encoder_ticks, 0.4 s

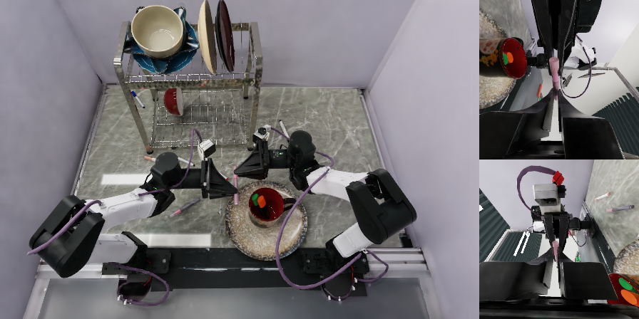R joints 28 88 35 50 -62 91, 209 -3 230, -1 100 -2, -4 -2 -100, 10. L joints -36 73 23 48 53 -89, 149 11 231, 2 -100 -1, 1 0 100, 10. Camera -184 8 956, 51 -2 -86, -1 -100 2
2361,3048,2449,2614,1339,3079,10,1638,2877,2314,2590,2654,1034,10

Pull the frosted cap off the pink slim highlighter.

2334,3063,2469,2627,1439,3086,0,1609,2854,2303,2570,2752,1039,0
